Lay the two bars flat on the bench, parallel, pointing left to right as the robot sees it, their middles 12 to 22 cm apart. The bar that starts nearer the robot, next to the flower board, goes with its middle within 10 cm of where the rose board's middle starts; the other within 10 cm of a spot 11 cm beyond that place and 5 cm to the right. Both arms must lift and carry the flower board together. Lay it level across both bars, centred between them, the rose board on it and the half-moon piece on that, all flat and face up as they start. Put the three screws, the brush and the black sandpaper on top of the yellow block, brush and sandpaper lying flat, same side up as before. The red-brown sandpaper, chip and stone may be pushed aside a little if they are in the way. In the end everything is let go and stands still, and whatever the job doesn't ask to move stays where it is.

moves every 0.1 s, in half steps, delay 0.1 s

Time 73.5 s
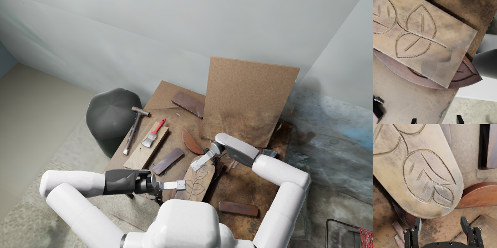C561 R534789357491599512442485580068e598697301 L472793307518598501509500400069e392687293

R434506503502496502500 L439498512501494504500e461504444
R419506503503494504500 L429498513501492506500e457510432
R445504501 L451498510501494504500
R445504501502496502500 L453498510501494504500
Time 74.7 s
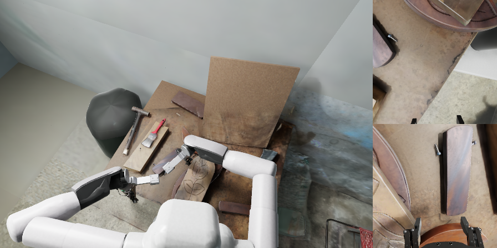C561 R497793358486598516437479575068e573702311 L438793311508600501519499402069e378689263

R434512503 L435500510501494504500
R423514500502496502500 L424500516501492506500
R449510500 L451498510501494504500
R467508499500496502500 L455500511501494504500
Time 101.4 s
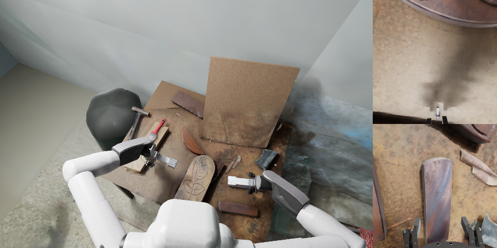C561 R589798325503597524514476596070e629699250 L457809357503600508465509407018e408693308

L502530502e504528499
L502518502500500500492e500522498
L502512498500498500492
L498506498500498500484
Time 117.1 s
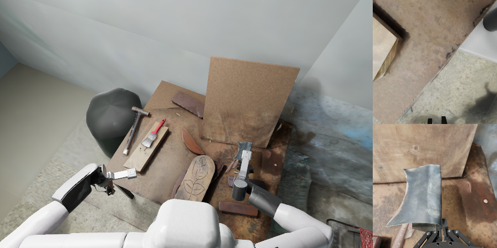C561 R587790351537563569593480468002e621721259 L409793316500600500528500404015e377691249

R450490506502486500499
R436488508500482498499
R422486508500478498499
R449488508502486498499
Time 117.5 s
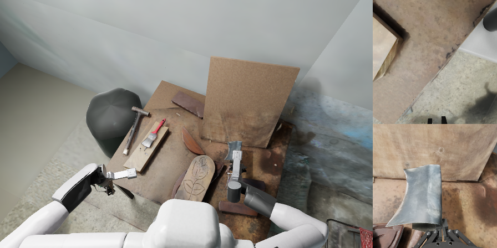C561 R575789352529562572596479479002e619723261 L409793316500600500528500404015e377691249

R448490506502486500499e486522502
R436488506502480498499e482528503
R422488504500478500499
R448492504500486500499
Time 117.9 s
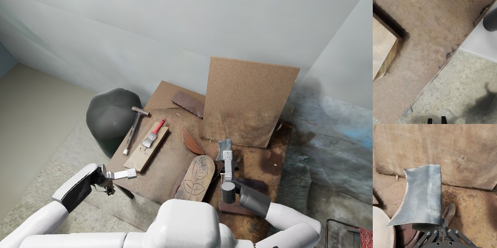C561 R563787353521562576597477491002e616727263 L409793316500600500528500404015e377691249

R447490509502486500499
R435488508502480498499
R422486508502478498499e474528512
R448490506502486500499e478526502
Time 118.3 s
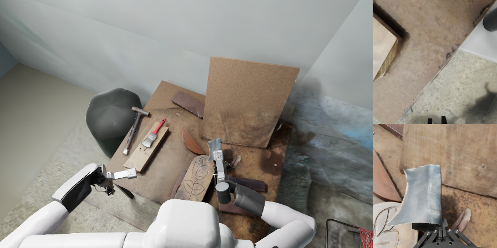C561 R551785354513561578597475503002e613730266 L409793316500600500528500404015e377691249

R446494503500486500499
R436492506502482498499
R422488508502478500499
R448492506502486500499
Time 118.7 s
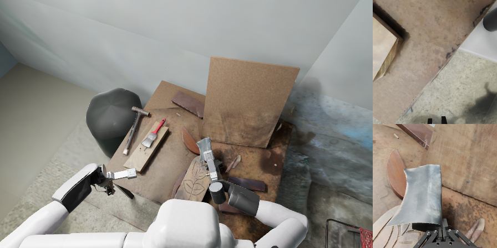C561 R539783354504561579595474515002e608734268 L409793316500600500528500404015e377691249

R451492508502486498499e474524504
R436494508501480496499e468528505
R424494506500480500499
R450494506500488500499
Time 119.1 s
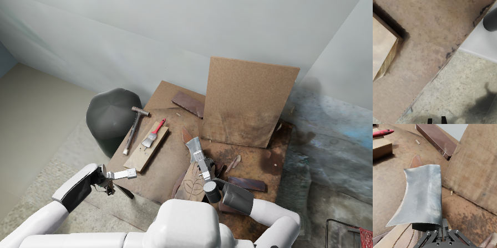C561 R527782355495560580592472527002e604738271 L409793316500600500528500404015e377691249

R450492506502486500499
R436494506504480497499
R424492508504478497499e465516520
R449494508502486498499e473514510
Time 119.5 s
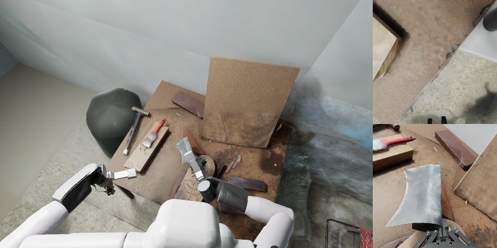C561 R515781356486560579588471538002e599739275 L409793316500600500528500404015e377691249

R450496506500488500499
R436494506502482498499
R424492508504478497499
R451494508502486500499
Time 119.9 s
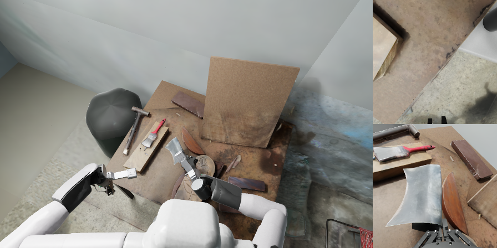C561 R503781357477560577582469548002e593741279 L409793316500600500528500404015e377691249

R453494508502486500499
R436496506504480497499
R424494508504478497499e462502526
R451494508502486498499e472504515
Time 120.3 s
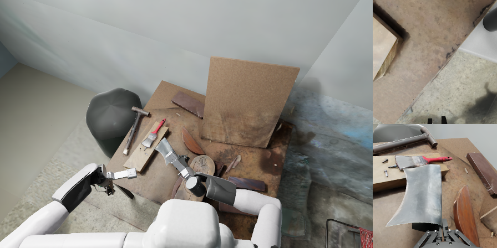C561 R490780357468559574575468558002e588740284 L409793316500600500528500404015e377691249

R451496508502488500499
R436498508504482497499
R424498506504478497499
R451496508504486499499
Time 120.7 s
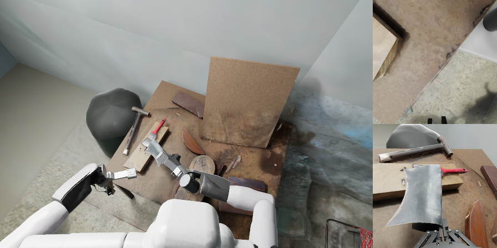C561 R478780358460559571567466566002e582739288 L409793316500600500528500404015e377691249

R453500508504486499499
R438510508502482498499
R426510508504480497499e453494522
R451504508504486499499e467500511
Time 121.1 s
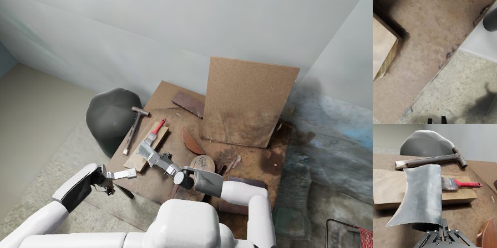C561 R467782359452558566558465573002e576737293 L409793316500600500528500404015e377691249

R456520503502488500499
R450534506502486500499
R446536505502484498499
R469520507502490498499
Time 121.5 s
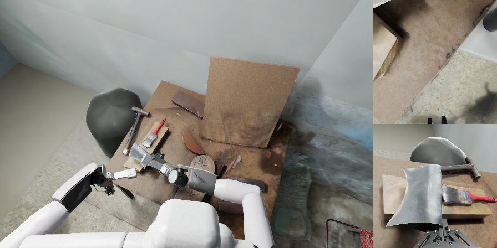C561 R456787359446557562551464578002e569736295 L409793316500600500528500404015e377691249

R486522504
R494530503
R496536499
R496528501
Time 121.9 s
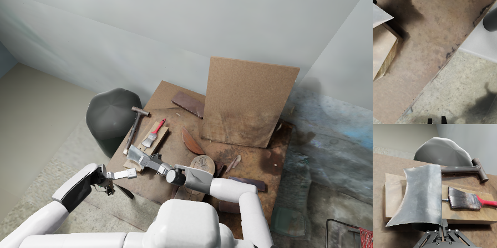C561 R453792360444557560548463579002e565736296 L409793316500600500528500404015e377691249

R496522501
R496514499
R498510498
R498510500
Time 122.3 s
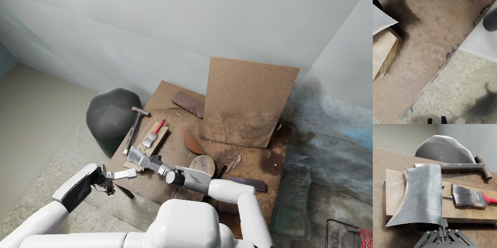C561 R453796360445557560548463579002e564737295 L409793316500600500528500404015e377691249

R500514500
R498514500
R498514500
R498508500
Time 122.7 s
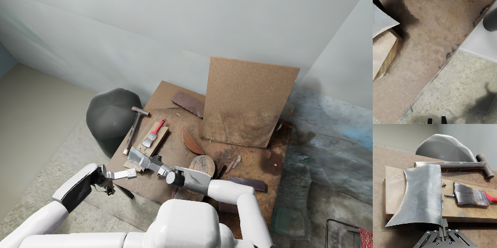C561 R453798360444557560548463579002e563738295 L409793316500600500528500404015e377691249

R500506498
hold
R500502498500498500514
R500502498500498500513
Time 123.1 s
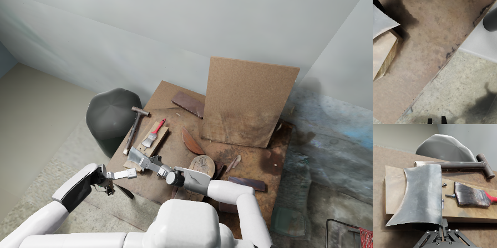C561 R453799360444557560548463580003e563738295 L409793316500600500528500404015e377691249

R500500502502500500510e501508494
Re499506494
hold
hold
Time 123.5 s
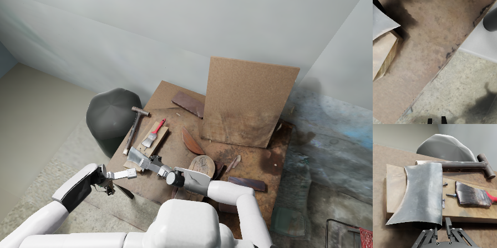C561 R453799360444557560548462579014e563739294 L409793316500600500528500404015e377691249

hold
hold
hold
hold
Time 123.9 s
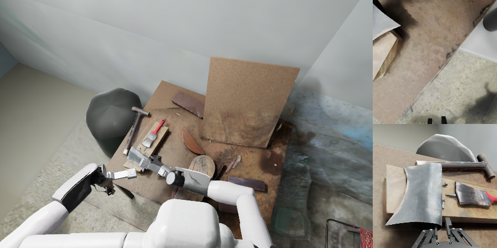C561 R453799360444557560548462579014e563739294 L409793316500600500528500404015e377691250

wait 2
R512488488 L517502493498494498500
R522476476 L534504486494488499500
R536460474 L554506481492484499506
R543450475498500500500 L563506478489480498506
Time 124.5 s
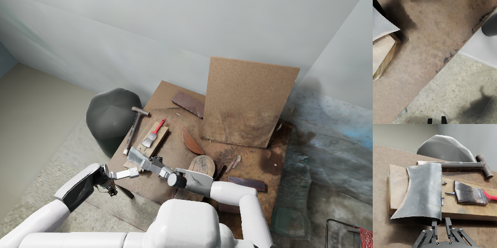C561 R455796357444557560547462580014e567739294 L413794314501600498535497406016e377691252

R540448481 L561506476489482498505
R553470491493494495500 L557508477490484500513
R568492497488488488500 L559508474490484500513
R583498511488488486500 L559508476489484498508
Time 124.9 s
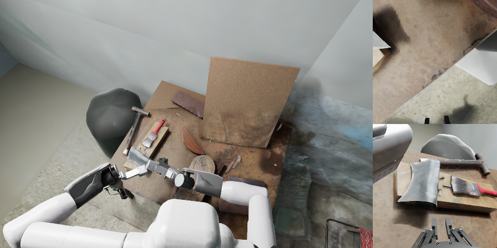C561 R464789352443561555543465583014e578735294 L426795309504599491549490413028e378690261

R554496510492494491500e538478500 L540506485494490499500
R556500509492494489516e536480496 L540506485494488499513
R562504498486488488516 L553506479491482497513
R581502509489488483510 L561506476491482495508
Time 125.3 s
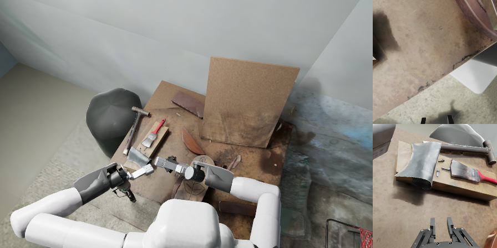C561 R476790352444570545534470589024e587729294 L436796306507599486559484421040e379691268

R556500509494492489500 L542506481493490497500
R556500507494492489512 L542506483493488497513
R567504501490488485512 L555506479493482495513
R581502509489488482507 L563508478493482495508
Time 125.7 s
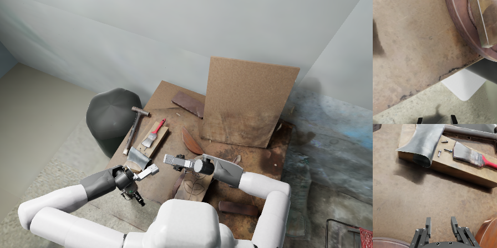C561 R489790352448578535524474594037e594721296 L446797302512598481568478430052e381693273

R555500511494492489500 L542506483493490497500
R553498512496492488512e518478497 L542506483493488495511
R567504501491488483512e518474497 L556506481493480493511
R579502510491488481508 L565508475493480493507
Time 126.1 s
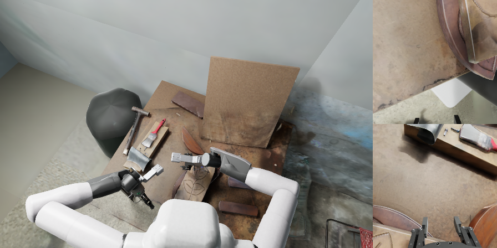C561 R501791352453585525513479597048e598714296 L456798298518596478575472440063e384695279

R550500510496494488500 L540506481495490497500
R550502508498492488511 L539506480493490497500
R565506500493486483511 L557508477493480493500
R581504509493486481507 L566510471493480493500
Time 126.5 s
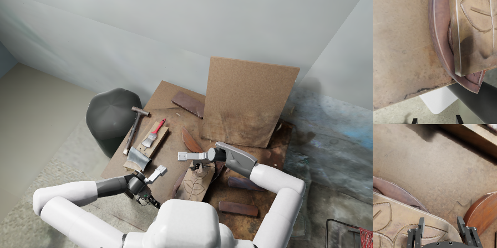C561 R512792352460590517503483599059e601708296 L467799295525594477581467451066e386697283

R579502512495486481508 L564508467491480493500
R580504507495486479507 L564508469492482491500
R576502506495486481505 L560508472492482491500
R576504508497484480500e506484499 L549506476495486493500
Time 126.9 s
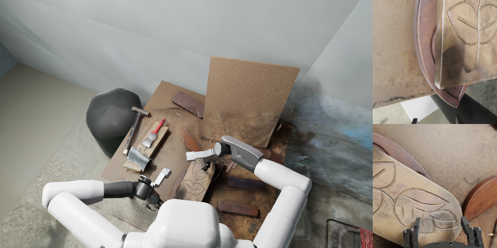C561 R527793353472596508489489599069e602701297 L480800290534591477585460466066e390700288

R578506508497484478500e504490499 L538504482497490496500
R569506503495486481500 L530502485495492497500
R563508504497486482500 L518500489e501520496
R555510503499488484500 L506502497e496516490
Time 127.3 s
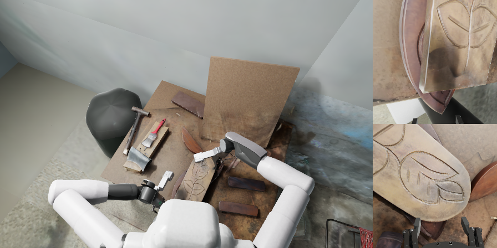C561 R542794353485599502476494597070e603699297 L487801287538590477586457473066e392703291

R547510503498490488500
R539508502498492490500
R533508503499494492500
R524506500499494494500
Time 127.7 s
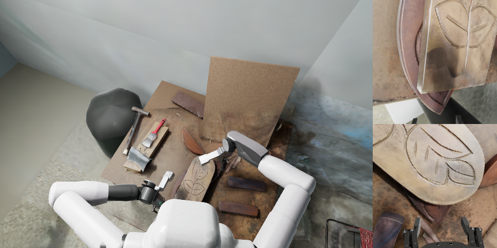C561 R551796354493600501469497595070e603697298 L487801286539589477586456473066e392705290

R520506501499496494500
R516506499499498494500
R514506502501498496500
R514504502499496496500
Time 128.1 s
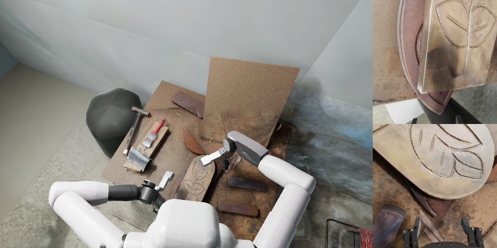C561 R554797354497600500466499594070e602696298 L487801286538589477586456473066e392705290

R514504500e495484505 Le496508490
R514504502501498496500e495482505 Le496510490
R511500504
hold
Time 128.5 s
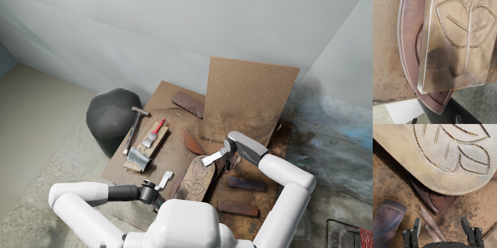C561 R557798354499600500465500594070e602695298 L487801286539589477586456474066e391706289

hold
hold
hold
hold
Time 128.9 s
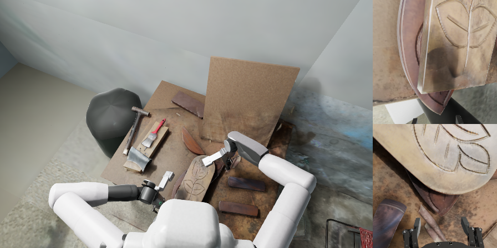C561 R557798354500600500464500593070e602694298 L487801286539589477586456474066e392706289

hold
R500514500 L505512495
R500528500 L511524490
R504544497 L518534483
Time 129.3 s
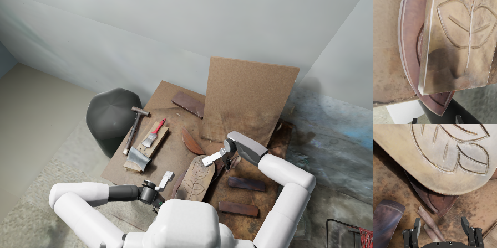C561 R557799354500600501464499593070e601695299 L487803286538590478586457473066e392708289

R504550497 L519540481
R501552496 L521542480
R499548496 L521542482e519540503
R491532493 L516528497e514530500
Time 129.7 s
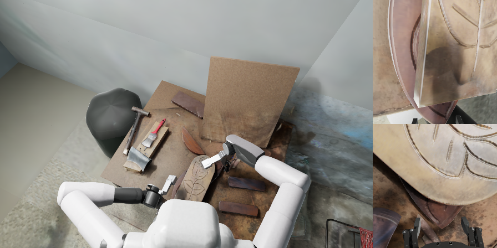C561 R557808354500600501464499593070e599699300 L491811284538590478586457473067e396713291

R484518490 L512514510
R487508494 L508504513
R493502495 L507500503
R498500498498500500460 L506498499500500498460
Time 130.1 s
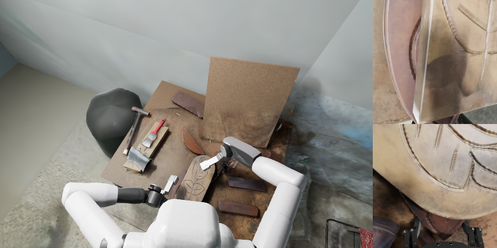C561 R555812353500600500464500593070e597702301 L492814285538590477586457473067e398716292

R500500500498500500460 L504498499500500498460
R498500498498500502460 L502498500500498500460
R495502495498498502460 L502498502500498500460
R495502495498500502460 L502498502502500500460
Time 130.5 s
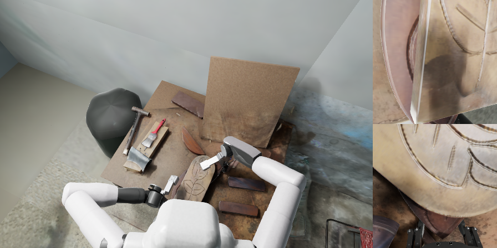C561 R556812354500600500464500593057e597702301 L493813285538589477586456474055e398716292

R495502495498500500460
R492502491 L505498505
R488502488496498503490 L506496511502498498490
R484502486497496505490 L508494515
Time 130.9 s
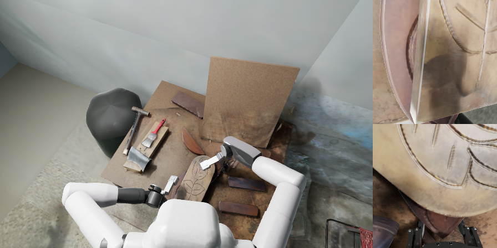C561 R556812354501600500465500594057e597702301 L493813284538590477586457473055e398716292

R479502485497496505490 L513492518504498497490
R480488487497496505490 L513478518505498495490
R480474489497496505490 L515464518505498495490e491496491
R482460491 L515452520505498495490
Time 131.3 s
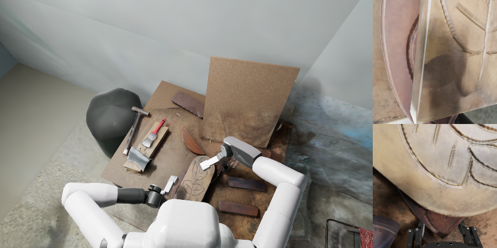C561 R555811353500600500464500593056e598701300 L492812284538590477586457474055e397716291

R485456492 L515450520505498495490
R482458491 L513452520505498495490
R483460493 L514456522505498495490
R483476493 L514470522505498495490
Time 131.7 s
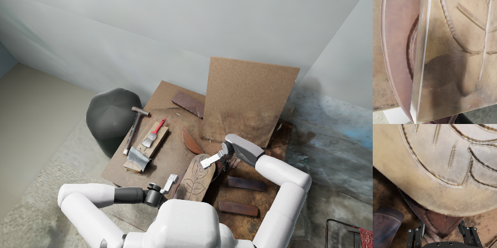C561 R555803353500600500464500593056e600697300 L493805284538589477586456474055e395714290

R483490493 L514482522506500497490
R482496489 L513486520506500497490
R482496489 L513488520505498495490e499506494
R482496491 L513488520505498495490e497506494
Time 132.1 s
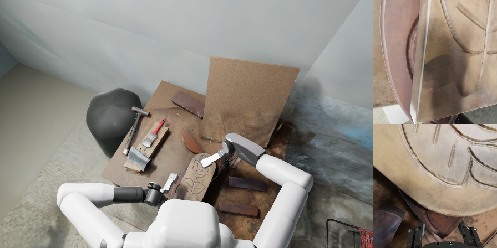C561 R555801354500600500464500593056e600696299 L493803284538589476586457474054e395713290

R482498489 L513490518505498495490
R482498489 L513490518505498495490
R482498489 L513488518505498495490
R482498489 L513488518505498495490
